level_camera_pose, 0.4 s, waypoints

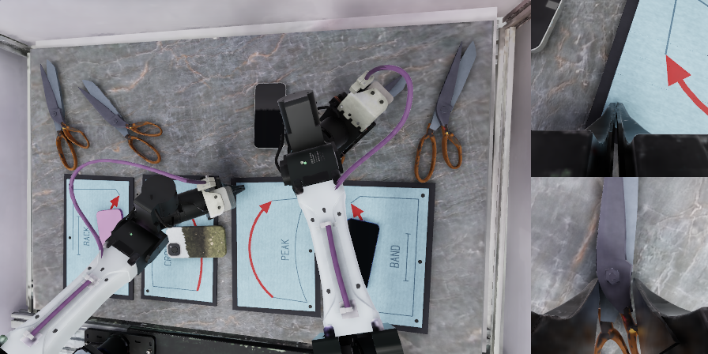R 53 651 93, 55 70 47, 67 -3 -74, 31. L -183 656 -46, 80 53 28, 33 0 -95, 0. Camera 681, -19 98 -3, 98 19 0
R513663273555570547567497426031 L454664239580553528533500405000

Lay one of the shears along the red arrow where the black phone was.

R513649275555563555567507426013 L453666238578556527533499406000
